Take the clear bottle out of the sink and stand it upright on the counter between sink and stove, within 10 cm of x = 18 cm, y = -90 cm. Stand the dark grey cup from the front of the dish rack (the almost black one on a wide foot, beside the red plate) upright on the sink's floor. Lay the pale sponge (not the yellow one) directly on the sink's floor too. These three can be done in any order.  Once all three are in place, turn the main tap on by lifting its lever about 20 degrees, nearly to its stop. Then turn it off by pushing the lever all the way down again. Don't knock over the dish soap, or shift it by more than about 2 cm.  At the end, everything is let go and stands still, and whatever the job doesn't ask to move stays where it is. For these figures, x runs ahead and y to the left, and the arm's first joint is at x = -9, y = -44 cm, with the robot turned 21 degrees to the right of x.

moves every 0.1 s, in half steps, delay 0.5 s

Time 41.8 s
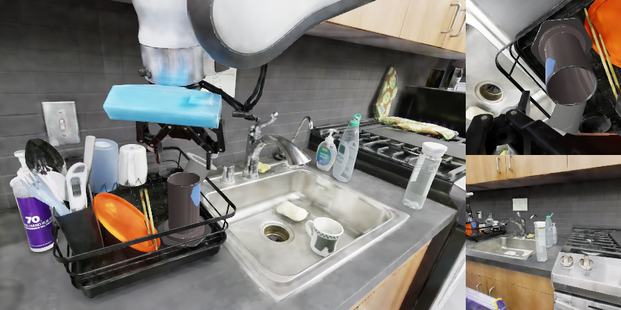C521 R484551356503597526401500510089e599465327

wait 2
R498520501
R497540502
R496560508
R496574512
R496578515
R496574515499498506500
R494552509499498506500
R495530503500498507500
R494512499500498507500
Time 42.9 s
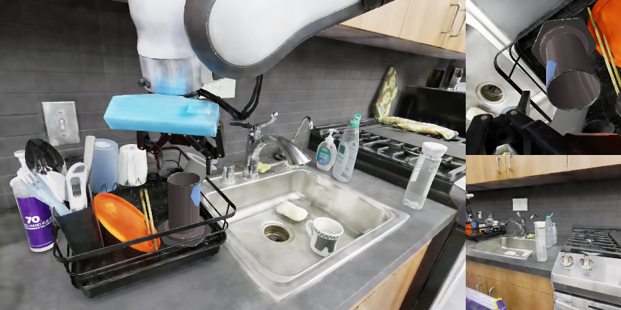C521 R484556357505596526401502511089e597467328

R496504498500498507500
R496502498502498506500
R496502498502498506500
hold
hold
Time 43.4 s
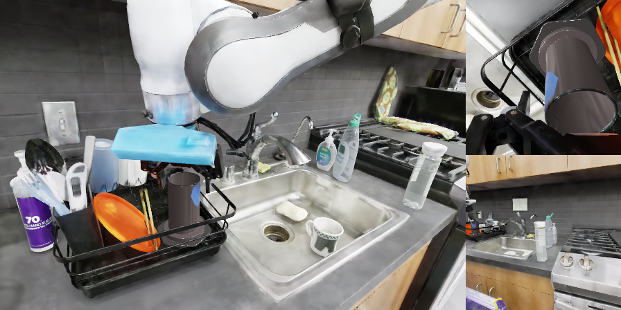C521 R484565359506597525401503510089e595469331

R506498501
R507496503
R506496501
R504496502
hold
